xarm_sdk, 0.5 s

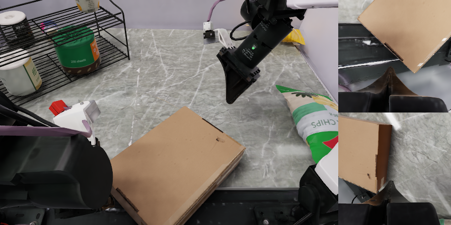R 258 -179 111, -6 52 -85, 75 -54 -38, 0. L 16 68 110, 45 -32 -83, 3 -93 37, 0. Camera -148 -18 495, 68 -4 -73, -2 -100 3
right.set_servo_cartesian([258.4, -178.9, 111.0, -156.0, -21.1, 45.2])
right.set_gripper_position(0)
left.set_servo_cartesian([16.2, 67.5, 109.5, 156.3, -24.2, 11.8])
left.set_gripper_position(0)

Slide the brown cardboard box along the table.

right.set_servo_cartesian([249.4, -174.9, 114.8, -153.0, -21.4, 45.5])
left.set_servo_cartesian([14.1, 62.1, 111.5, 154.5, -22.2, 14.8])
